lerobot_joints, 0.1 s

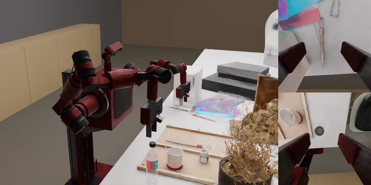R joints 46 64 -27 -90 130 89 57, 407 -319 307, -1 -1 -100, -5 -100 1, 55. L joints -49 -6 47 -129 -82 96 -22, 335 662 75, 2 9 -100, -21 -97 -10, 70. Torso joints 377. Base. Head 1 47. Camera 809 -1525 962, -34 88 -34, 93 36 0
{"right_j1.pos": 46.2, "right_j2.pos": 64.2, "right_j3.pos": -26.6, "right_j4.pos": -89.9, "right_j5.pos": 130.4, "right_j6.pos": 89.1, "right_j7.pos": 56.6, "right_grip.pos": 59, "left_j1.pos": -48.9, "left_j2.pos": -6.3, "left_j3.pos": 47.1, "left_j4.pos": -129.1, "left_j5.pos": -82.1, "left_j6.pos": 96.1, "left_j7.pos": -22.0, "left_grip.pos": 76, "t1.pos": 377.0, "forward.pos": 0.0, "left.pos": 0.0, "turn_left.pos": 0.0, "pan.pos": 0.9, "tilt.pos": 46.9}

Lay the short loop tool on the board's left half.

{"right_j1.pos": 46.2, "right_j2.pos": 64.2, "right_j3.pos": -26.6, "right_j4.pos": -89.9, "right_j5.pos": 130.4, "right_j6.pos": 89.1, "right_j7.pos": 56.6, "right_grip.pos": 59, "left_j1.pos": -49.0, "left_j2.pos": -7.2, "left_j3.pos": 46.6, "left_j4.pos": -128.4, "left_j5.pos": -81.9, "left_j6.pos": 97.2, "left_j7.pos": -19.8, "left_grip.pos": 76, "t1.pos": 377.0, "forward.pos": 0.0, "left.pos": 0.0, "turn_left.pos": 0.1, "pan.pos": 0.9, "tilt.pos": 46.8}
